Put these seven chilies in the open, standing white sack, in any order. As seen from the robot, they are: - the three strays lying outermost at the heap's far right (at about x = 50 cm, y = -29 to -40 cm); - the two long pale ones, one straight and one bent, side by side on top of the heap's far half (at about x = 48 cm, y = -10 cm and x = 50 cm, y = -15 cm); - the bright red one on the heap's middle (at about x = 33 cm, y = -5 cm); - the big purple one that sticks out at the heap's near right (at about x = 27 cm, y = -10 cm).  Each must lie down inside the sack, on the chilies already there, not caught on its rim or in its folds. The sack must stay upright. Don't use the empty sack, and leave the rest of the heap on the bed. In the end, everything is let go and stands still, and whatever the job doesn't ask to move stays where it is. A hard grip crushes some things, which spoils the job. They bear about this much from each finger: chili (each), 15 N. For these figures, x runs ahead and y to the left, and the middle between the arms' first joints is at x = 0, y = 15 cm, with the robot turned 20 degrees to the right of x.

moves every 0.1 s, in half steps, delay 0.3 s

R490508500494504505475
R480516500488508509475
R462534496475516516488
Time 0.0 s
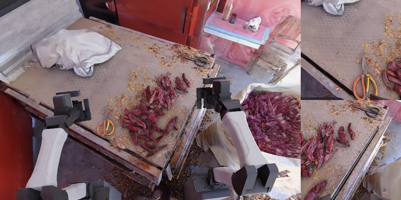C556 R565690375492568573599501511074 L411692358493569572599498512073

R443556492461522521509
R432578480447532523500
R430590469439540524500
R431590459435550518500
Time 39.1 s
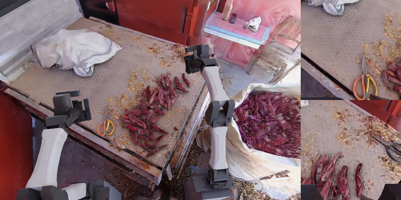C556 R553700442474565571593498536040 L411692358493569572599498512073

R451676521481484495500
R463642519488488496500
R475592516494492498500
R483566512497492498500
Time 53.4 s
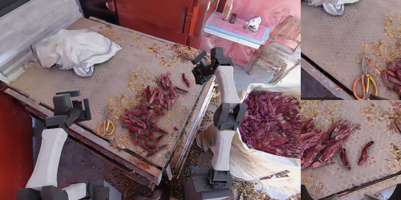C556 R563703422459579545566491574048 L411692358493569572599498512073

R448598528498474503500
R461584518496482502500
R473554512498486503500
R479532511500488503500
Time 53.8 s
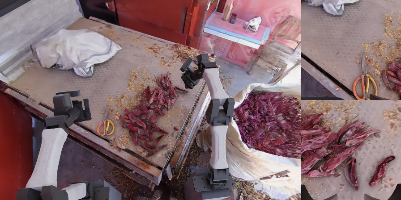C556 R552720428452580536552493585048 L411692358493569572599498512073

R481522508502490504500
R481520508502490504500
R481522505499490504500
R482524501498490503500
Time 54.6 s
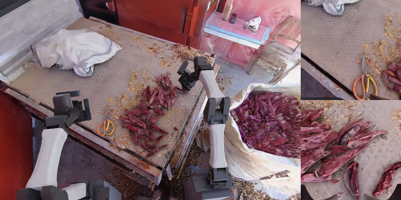C556 R549727430450580533547493588048 L411692358493569572599498512073

hold
R501496498
R502498497
R504500495
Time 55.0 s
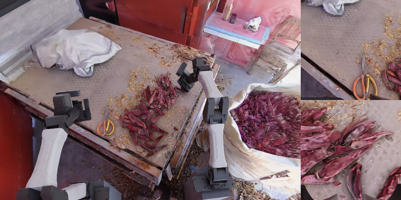C556 R547730430448580531545494589048 L411692358493569572599498512073

R504502495
R502502497
hold
hold
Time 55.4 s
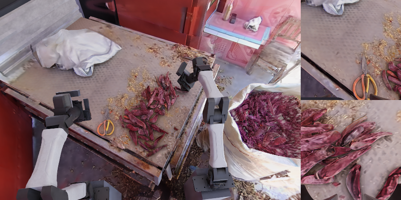C556 R547729430448579531545494589048 L411692358493569572599498512073

hold
hold
hold
hold
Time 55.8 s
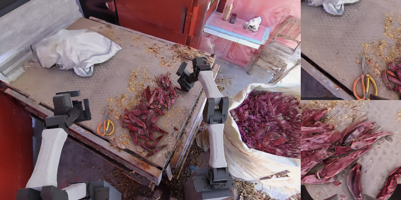C556 R547729430448580531545494589048 L411692358493569572599498512073

hold
hold
hold
R493510510504500505500
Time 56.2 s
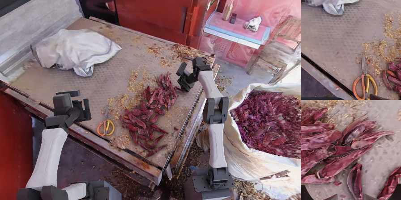C556 R547729430448580531545495589048 L411692358493569572599498512073

R483522522504498511500
R473538532508496516500
R467552540508494519500
R470550535509496515500
R477544530508498509500
R485530523508500503500
R487530517
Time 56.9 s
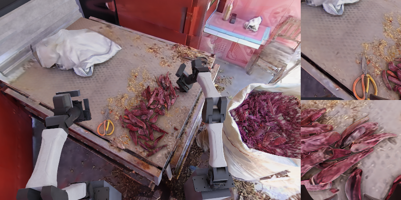C556 R545736433444577530543496590048 L411692358493569572599498512073

R487526510
R488524506
R489520501
R490516500
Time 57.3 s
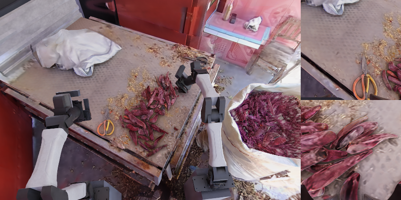C556 R544739436442575532543494590048 L411692358493569572599498512073

R490516500499500502495
R490516497499500502495
R491514498497500500495
R494510498499500502495
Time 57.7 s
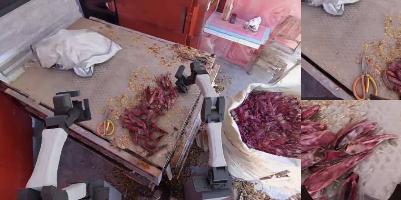C556 R544740436442575533543493590047 L411692358493569572599498512073

R496500502500500500495
R498498503502500501495
R499498502500500500495
R500498503500500500495
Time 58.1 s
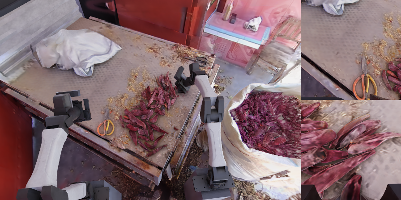C556 R543742436442575532542495590036 L411692358493569572599498512073

R500498500500500500495
R502498501500500500495
R502498501500500500495
R502498501500500500508
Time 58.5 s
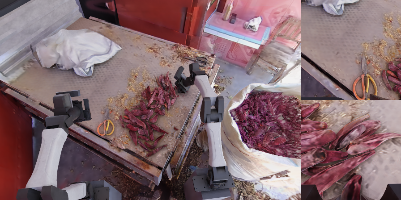C556 R542742436442575532543495590035 L411692358493569572599498512073

hold
hold
hold
R500476503504500501500
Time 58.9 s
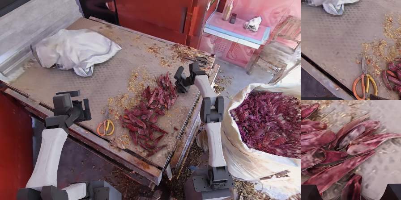C556 R542742436442575532543495590034 L411692358493569572599498512073

R501452506510500500500
R501412506514500501500
R501372506522500501500
R508324483519502502500
R515280461514504501500
R542266442507518500500
R568278428501530498500
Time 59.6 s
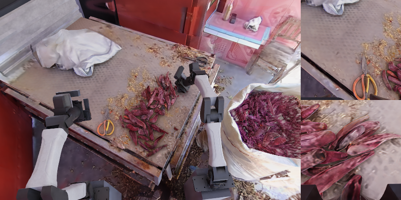C556 R542740436442575532543494590034 L411692358493569572599498512073

R602310420494548498500
R634338424491562495500
R655360427492574494500
R658376422492580494500
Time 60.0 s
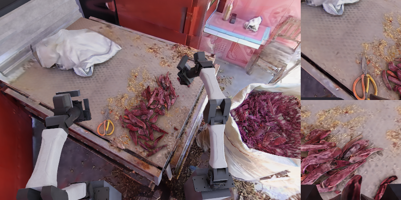C556 R544712430442572538547491588034 L411692358493569572599498512073

R652390417491582495500
R646400415492582497500
R643418416493582500500
R644432411493582500500
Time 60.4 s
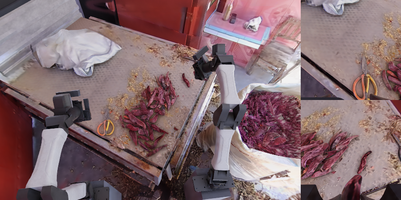C556 R563694424455573551570493571034 L411692358493569572599498512073

R644444411492582501500
R641448412494582501500
R640454411494582501500
R635458407497582500500
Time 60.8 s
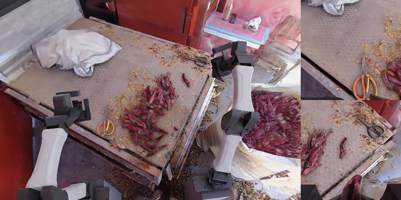C556 R586681414479575563593495536034 L411692358493569572599498512073

R635462407499582502500
R633464406500584500500
R639456418511584496500
R642448427520582493500
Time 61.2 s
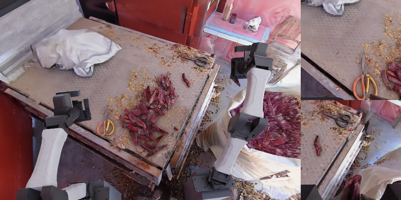C556 R608677405502576565600498499034 L411692358493569572599498512073

R661430452539582485500
R681406481558582474500
R683434489564576469500
R673466489564570469500
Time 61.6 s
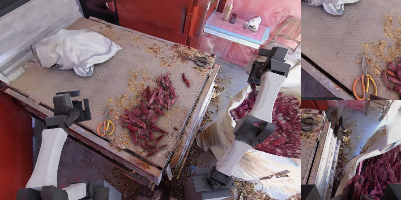C556 R626677396522577560594499466034 L411692358493569572599498512073

R625530482551554473500
R587564486542540475500
R525612461521526486500
R485640438505516496500
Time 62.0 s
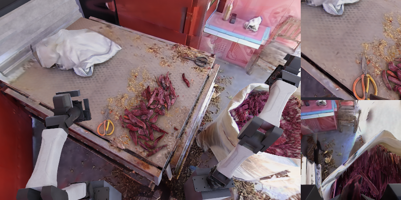C556 R653680393552562559573503432034 L411692358493569572599498512073

R469618428496512502500
R470588434492510504500
R487548457494508501500
R497534468496508499500
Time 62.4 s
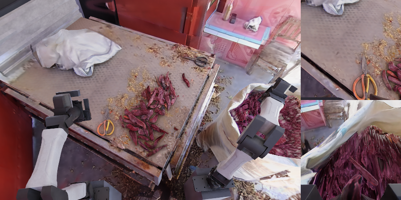C556 R654712384555566551566504425034 L411692358493569572599498512073

R502528474496508499500
R500538474490508503500
R501532476490508503500
R503524477493508500500
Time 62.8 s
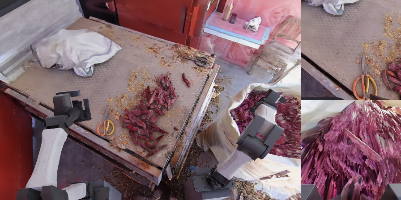C556 R649725378550573546565503424034 L411692358493569572599498512073

R504510478496508499514
R504502478497508498513
R504502478497508498507
R504502478497508498500
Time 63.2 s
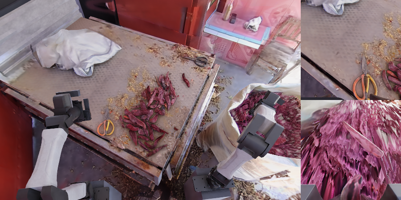C556 R648730377549576544565502424037 L411692358493569572599498512073

R503502480497506498500
R503498487
R505490494
R506486499
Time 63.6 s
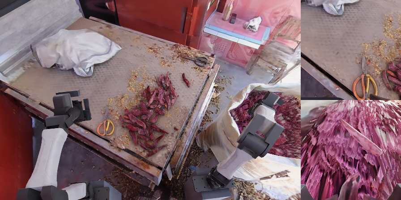C556 R648731376549576542564501423047 L411692358493569572599498512073

R504484501
R504486501
R504486501
R502490501
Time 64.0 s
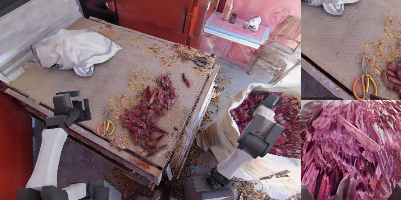C556 R648732375550577540563500422047 L411692358493569572599498512073

R500496503
hold
hold
hold
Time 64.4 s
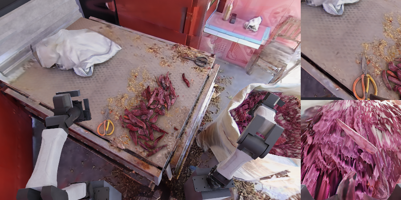C556 R648730374551576541562500422047 L411692358493569572599498512073

R500478503505500496500
R502456504509500492500
R507408510515500487500
R511372516518500486500
R531272542526500480500
R551184565531500476500
R522206547518496486492
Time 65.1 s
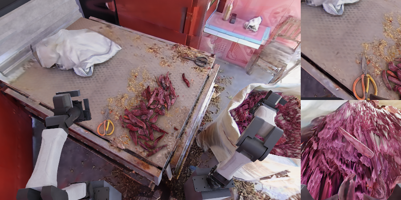C556 R649723375554572544562501422047 L411692358493569572599498512073

R476294512496492502492
R410476496457478530500
R372606505428466548500
R343650546427450545500
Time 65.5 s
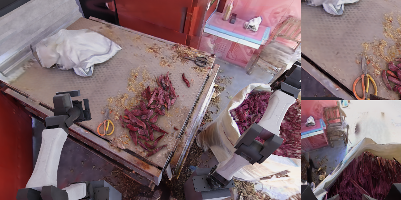C556 R657667385567545560563508423039 L411692358493569572599498512073

R336628568440440532500
R342582588464436518500
R353546606482434507500
R358544615492434501500
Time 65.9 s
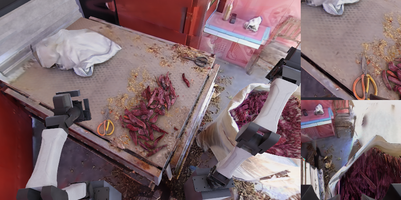C556 R642666390552562558573503432040 L411692358493569572599498512073

R362552623496434499500
R364570625496434499500
R368574633501436498500
R370580632505436496500
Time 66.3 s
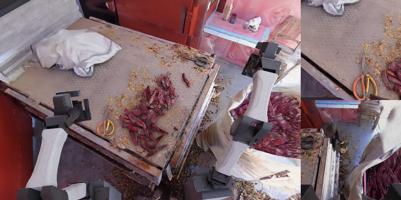C556 R619672405531568566590501456040 L411692358493569572599498512073

R370582632508438496500
R371590625509438495500
R372598621511440496500
R370608607508442496500
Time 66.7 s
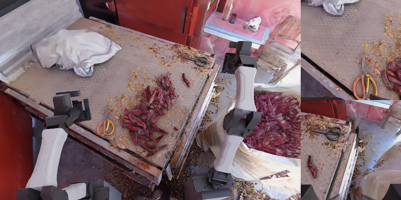C556 R599683422512570570599500484040 L411692358493569572599498512073

R367618597507442498500
R378622583504448498500
R388620573504454498500
R408616558503462500500
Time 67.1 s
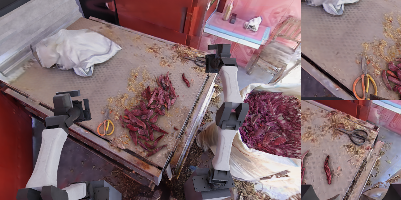C556 R582695436496568573600498506040 L411692358493569572599498512073

R422612549500468500500
R439600534497476500500
R451596521494480501500
R463568512494484501500
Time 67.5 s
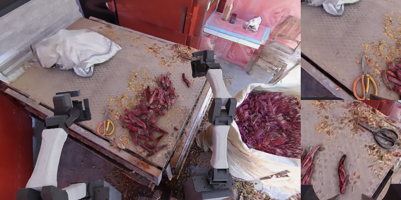C556 R565716446482570569596498527040 L411692358493569572599498512073

R471544511499486502500
R475532509500488500500
R477528510500488500500
R477528507500488500500
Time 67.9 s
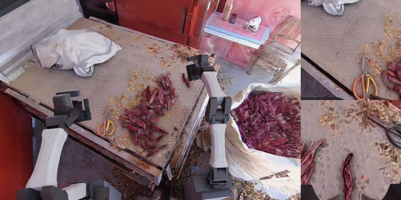C556 R561726448478572566595499532040 L411692358493569572599498512073

R478530506499488502500
R479528504497490500500
R483522502497494500500
R490510500
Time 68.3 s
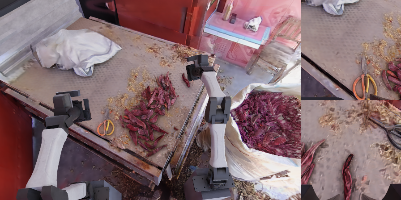C556 R561726449478571567594499533040 L411692358493569572599498512073

R497498498
R504494498
R506494499
R506494499
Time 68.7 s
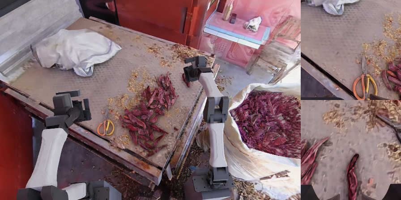C556 R558730449475572565593499537040 L411692358493569572599498512073

R504494498
R504496498
R505496496
R505496496
R505498496
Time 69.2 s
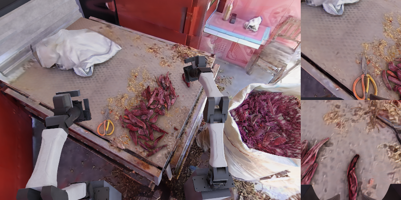C556 R558730449475571565593499537040 L411692358493569572599498512073

R502498497
R499508512503500502500
R496518525509500505500
R492534540514500505500
R488550551517498508500
R489570544512498507500
R491578531506500505500
R493566520502500504500
R493554515
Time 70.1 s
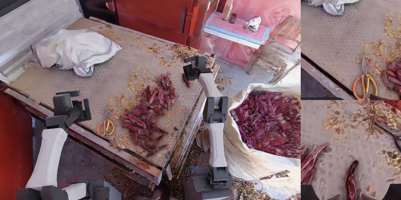C556 R557730453474567569593498537040 L411692358493569572599498512073

R496544512
R497540508
R498534506
R496530505
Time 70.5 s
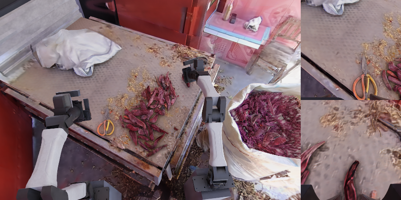C556 R557738456473566570593498538040 L411692358493569572599498512073

R495532504498500503495
R496532502498500503495
R497532500498502503495
R497520500499502502495
